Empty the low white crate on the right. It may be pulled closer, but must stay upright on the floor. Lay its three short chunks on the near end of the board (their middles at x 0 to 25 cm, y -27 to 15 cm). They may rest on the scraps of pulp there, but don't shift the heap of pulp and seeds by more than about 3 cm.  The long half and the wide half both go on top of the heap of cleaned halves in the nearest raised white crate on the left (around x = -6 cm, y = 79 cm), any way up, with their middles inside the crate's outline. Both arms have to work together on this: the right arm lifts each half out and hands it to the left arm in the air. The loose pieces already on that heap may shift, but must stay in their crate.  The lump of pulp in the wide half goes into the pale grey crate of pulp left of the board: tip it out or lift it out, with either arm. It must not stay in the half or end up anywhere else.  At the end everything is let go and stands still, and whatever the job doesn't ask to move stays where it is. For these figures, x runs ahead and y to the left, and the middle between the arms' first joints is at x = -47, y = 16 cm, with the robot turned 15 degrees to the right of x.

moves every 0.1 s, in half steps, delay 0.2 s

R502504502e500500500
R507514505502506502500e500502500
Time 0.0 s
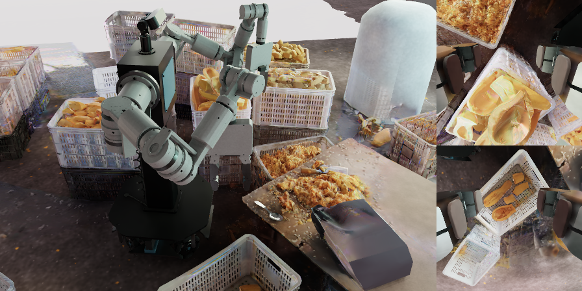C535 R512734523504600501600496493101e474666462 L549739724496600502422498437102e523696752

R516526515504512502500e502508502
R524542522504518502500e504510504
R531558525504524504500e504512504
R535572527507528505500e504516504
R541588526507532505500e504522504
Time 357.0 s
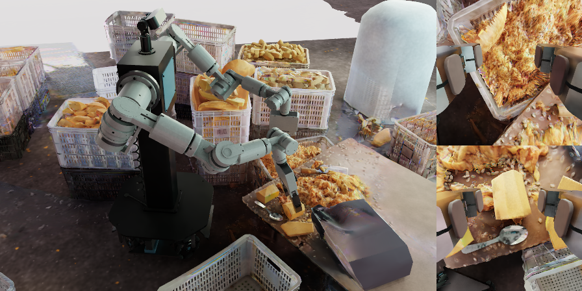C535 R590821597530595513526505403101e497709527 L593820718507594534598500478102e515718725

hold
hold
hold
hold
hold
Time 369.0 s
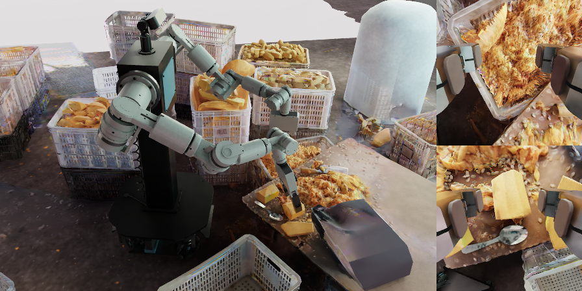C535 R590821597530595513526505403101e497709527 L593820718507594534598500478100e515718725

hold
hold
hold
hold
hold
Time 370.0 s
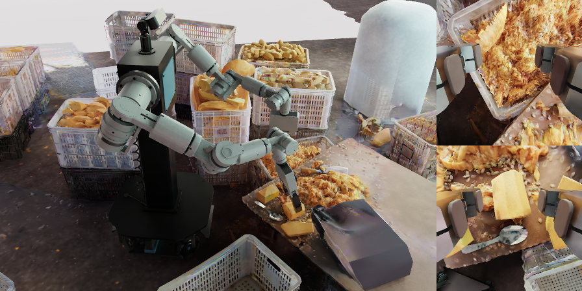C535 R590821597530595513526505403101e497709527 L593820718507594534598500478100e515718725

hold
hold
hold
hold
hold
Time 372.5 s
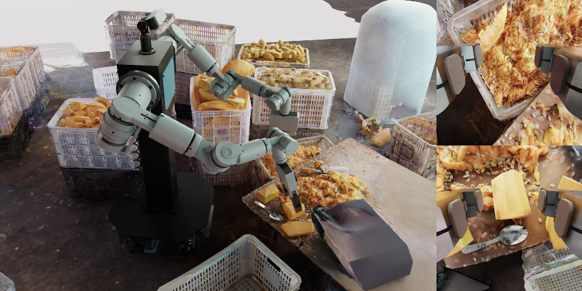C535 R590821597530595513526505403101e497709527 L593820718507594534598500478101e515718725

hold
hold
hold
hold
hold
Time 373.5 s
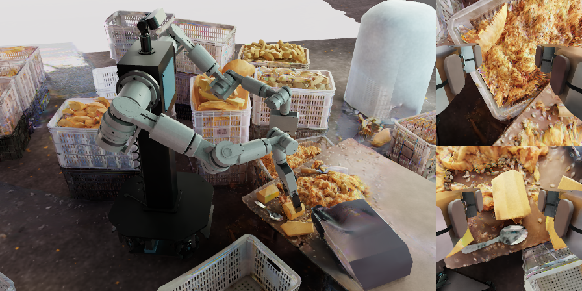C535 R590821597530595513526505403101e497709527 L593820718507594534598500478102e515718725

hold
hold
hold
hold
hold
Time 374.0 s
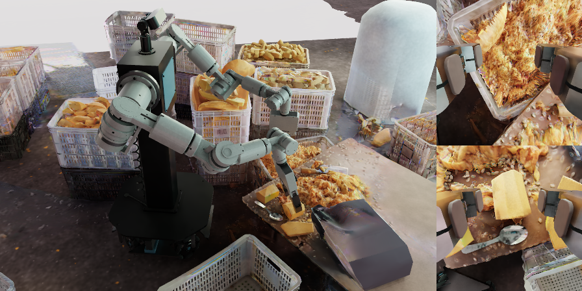C535 R590821597530595513526505403101e497709527 L593820718507594534598500478101e515718725

hold
hold
hold
hold
hold
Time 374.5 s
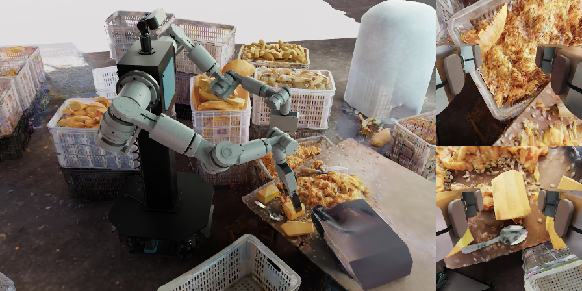C535 R590821597530595513526505403101e497709527 L593820718507594534598500478100e515718725

hold
hold
hold
hold
hold
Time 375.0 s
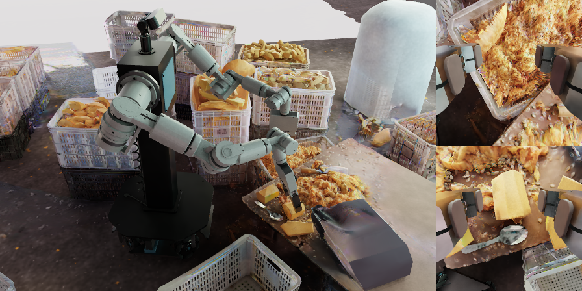C535 R590821597530595513526505403101e497709527 L593820718507594534598500478102e515718725

hold
hold
hold
hold
hold
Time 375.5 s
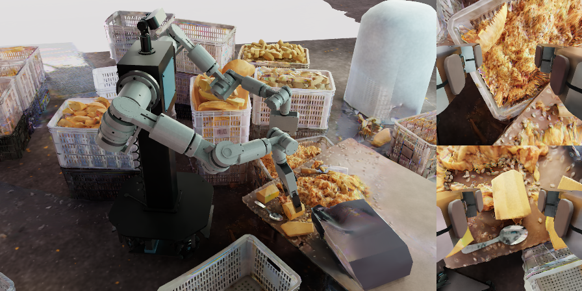C535 R590821597530595513526505403101e497709527 L593820718507594534598500478100e515718725

hold
hold
hold
hold
hold
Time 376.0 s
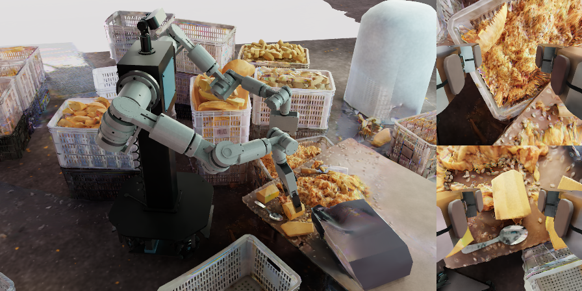C535 R590821597530595513526505403101e497709527 L593820718507594534598500478100e515718725

hold
hold
hold
hold
hold
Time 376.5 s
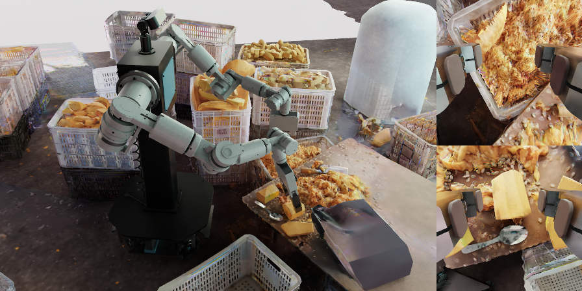C535 R590821597530595513526505403101e497709527 L593820718507594534598500478102e515718725

hold
hold
hold
hold
hold
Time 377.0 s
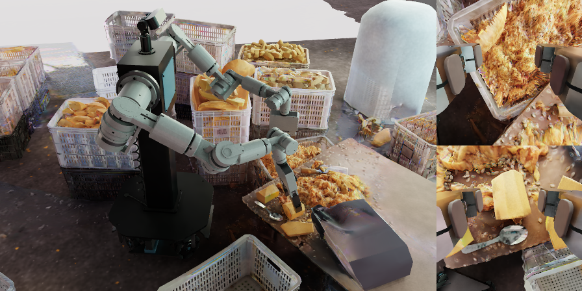C535 R590821597530595513526505403101e497709527 L593820718507594534598500478100e515718725

hold
hold
hold
hold
hold
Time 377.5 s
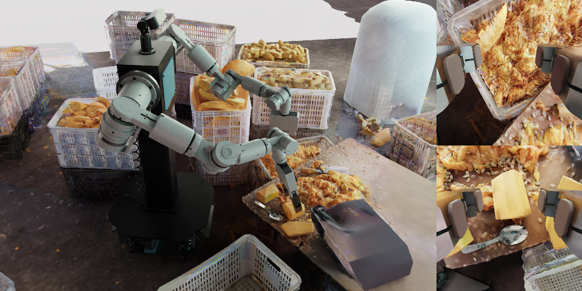C535 R590821597530595513526505403101e497709527 L593820718507594534598500478100e515718725

hold
L504494498500502496500
L508486497499502492500
L508482495497504490500
L508482495497504490500
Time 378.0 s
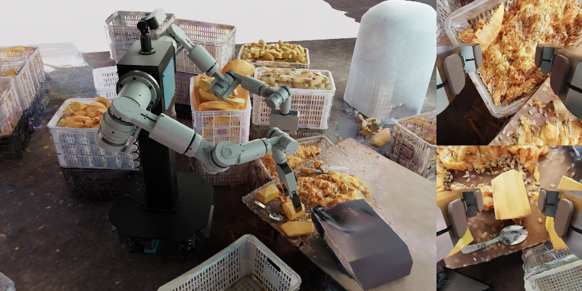C535 R590821597530595513526505403101e497709527 L595817716511594533597496477102e515719727

L510480497497504490500
L510480497497504490500
L510480497499504488500
L510480495499504488500
L510480495497504490500
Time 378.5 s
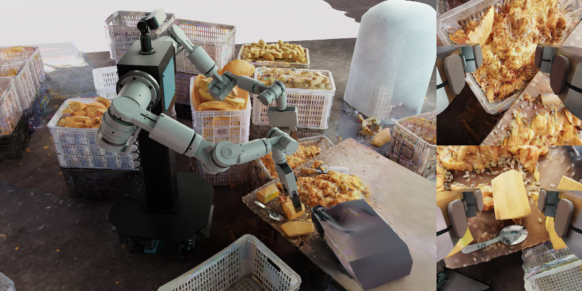C535 R590821597530595513526505403101e497709527 L598811715522593530595486473101e512724734

L510480495497504490500
L510480495499504488500
L508480497499504488500
L508480495497504490500
L510480495497504490500
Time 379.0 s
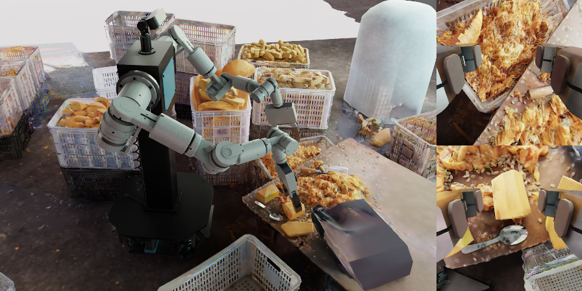C535 R590821597530595513526505403101e497709527 L601806713533590527592475470100e508729739

L512478497497504488500
L510480497497504488500
L508480495499504490500e483516510
L510480495499504490500e483516510
L508484497497504490500
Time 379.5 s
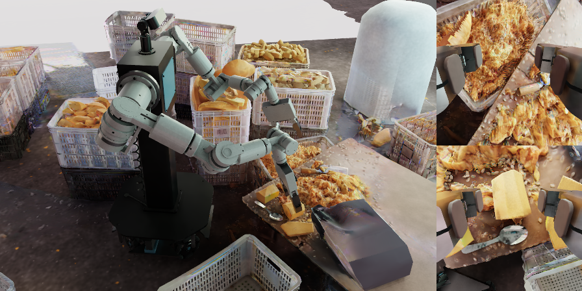C535 R590821597530595513526505403101e497709527 L604800713543587524588465467102e505732745

L508484497497504492500
L504492500
hold
hold
hold
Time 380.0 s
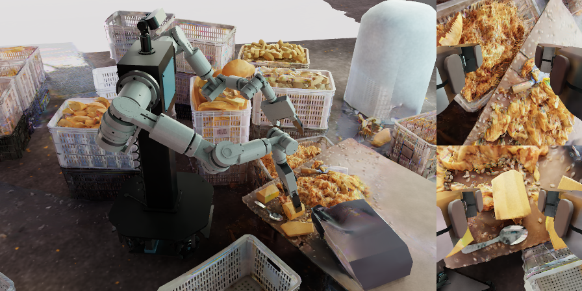C535 R590821597530595513526505403101e497709527 L605797712548585521585460466100e503734747

hold
hold
hold
hold
hold
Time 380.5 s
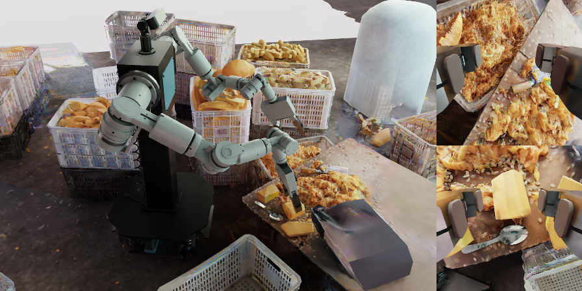C535 R590821597530595513526505403101e497709527 L605797712548585521585460466101e503734747

hold
hold
hold
hold
hold
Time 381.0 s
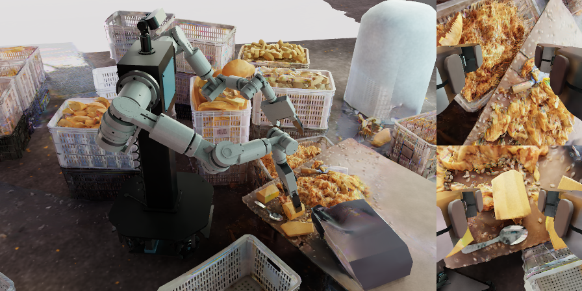C535 R590821597530595513526505403101e497709527 L605797712548585521585460466102e503734747

hold
hold
hold
hold
hold
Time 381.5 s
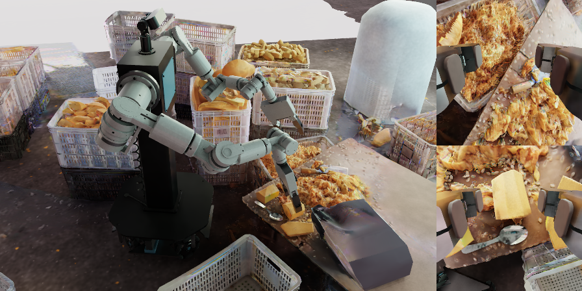C535 R590821597530595513526505403101e497709527 L605797712548585521585460466100e503734747

hold
hold
hold
hold
hold
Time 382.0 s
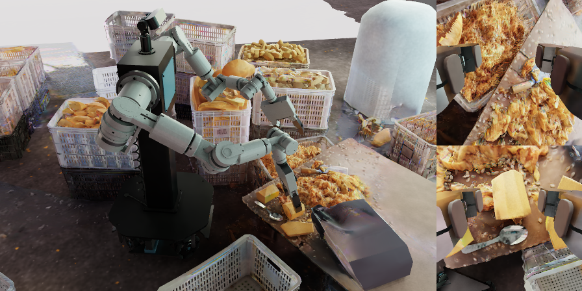C535 R590821597530595513526505403101e497709527 L605797712548585521585460466101e503734747

hold
hold
hold
hold
hold
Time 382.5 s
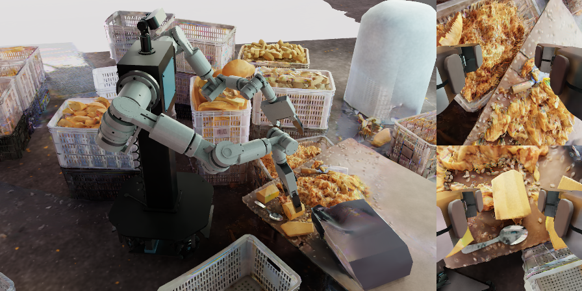C535 R590821597530595513526505403101e497709527 L605797712548585521585460466102e503734747

hold
hold
hold
hold
hold
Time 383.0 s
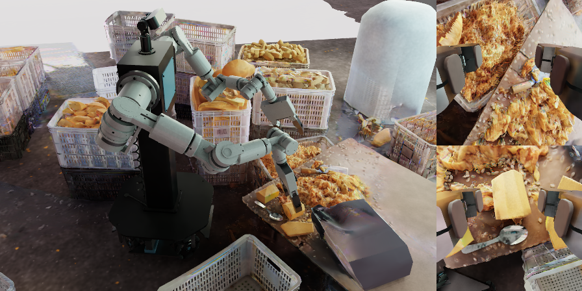C535 R590821597530595513526505403101e497709527 L605797712548585521585460466100e503734747

hold
hold
hold
hold
hold
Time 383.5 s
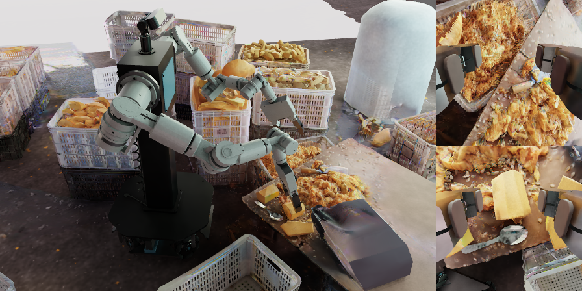C535 R590821597530595513526505403101e497709527 L605797712548585521585460466101e503734747

hold
hold
hold
hold
hold
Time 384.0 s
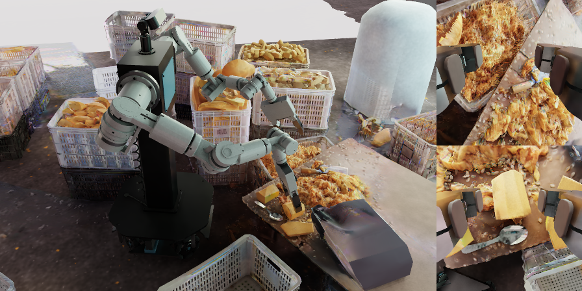C535 R590821597530595513526505403101e497709527 L605797712548585521585460466102e503734747

hold
hold
hold
hold
hold
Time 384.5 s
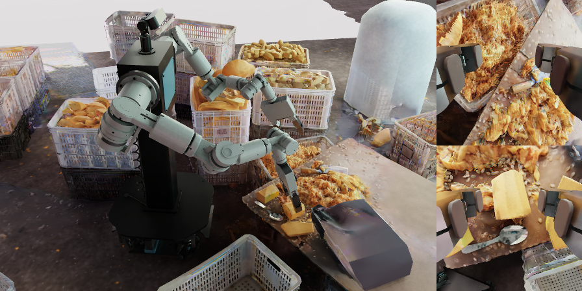C535 R590821597530595513526505403101e497709527 L605797712548585521585460466100e503734747

hold
hold
hold
hold
hold
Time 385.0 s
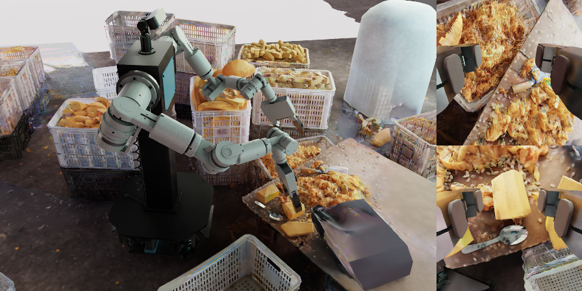C535 R590821597530595513526505403101e497709527 L605797712548585521585460466101e503734747

hold
hold
hold
L500500498500500500460
L500500500500500500460
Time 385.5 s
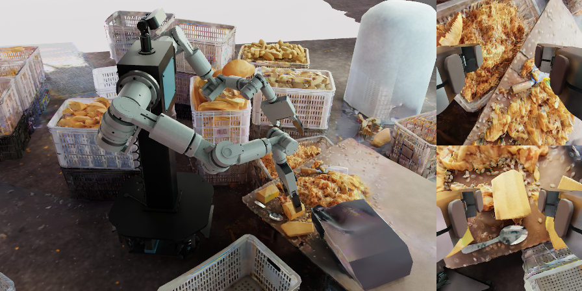C535 R590821597530595513526505403101e497709527 L605797712548585521585460466102e503734747

L500500500500500500460
L500500500500500500460
L500500500500500500481
L498500500500500500484
L500500500500500500495
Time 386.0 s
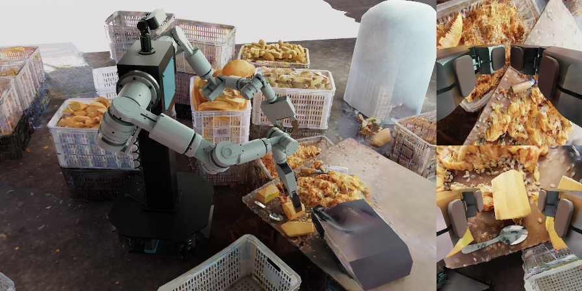C535 R590821597530595513526505403101e497709527 L605797712548585521585460466008e503734747

hold
hold
hold
hold
hold
